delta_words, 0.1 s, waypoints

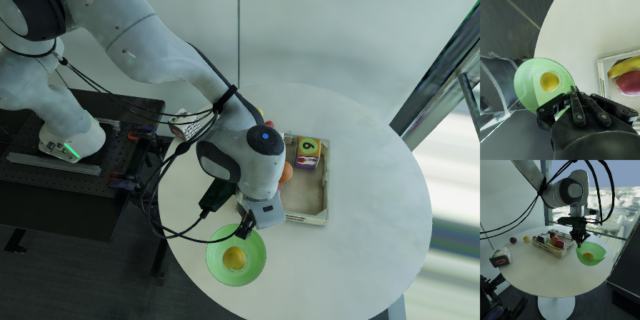R 26 751 232, -7 98 -17, 42 18 89, 4. Camera 874, 1 86 52, 100 -1 0

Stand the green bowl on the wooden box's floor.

R right 41 up 18 away 54 ccw 7 tipleft 1 close 4
